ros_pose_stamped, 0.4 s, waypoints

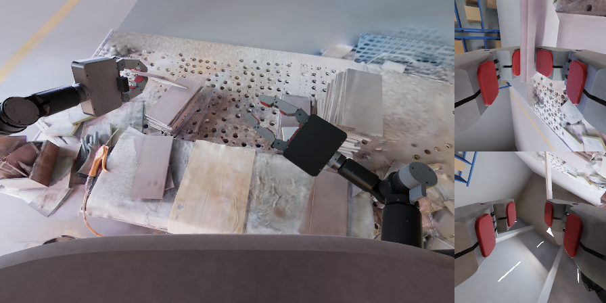R 517 -84 274, 66 75 0, -66 58 -47, 52. L 698 306 253, 82 -28 -50, -47 16 -87, 13. Base. Camera 79 -3 805, 47 1 -88, 0 -100 -1
right_pose: {position: {x: 0.5170, y: -0.0844, z: 0.2738}, orientation: {x: -0.438, y: 0.554, z: 0.129, w: 0.696}}
right_gripper: {position: 0.0516}
left_pose: {position: {x: 0.6976, y: 0.3059, z: 0.2534}, orientation: {x: -0.503, y: 0.703, z: -0.407, w: 0.294}}
left_gripper: {position: 0.0130}
base: {forward: 0.0000, left: 0.0000, turn_left: 0.000}

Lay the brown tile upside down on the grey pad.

right_pose: {position: {x: 0.5171, y: -0.0842, z: 0.2738}, orientation: {x: -0.438, y: 0.554, z: 0.129, w: 0.696}}
right_gripper: {position: 0.0526}
left_pose: {position: {x: 0.6975, y: 0.3059, z: 0.2532}, orientation: {x: -0.503, y: 0.704, z: -0.406, w: 0.294}}
left_gripper: {position: 0.0122}
